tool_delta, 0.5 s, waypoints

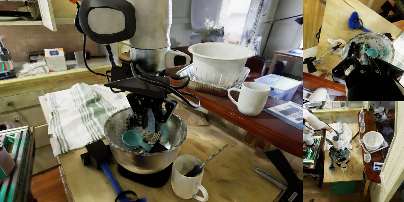R 11 286 401, 5 100 1, -88 4 48, 36. Camera 467, 2 46 89, 100 -4 0

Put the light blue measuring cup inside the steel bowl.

R470481419497499502551
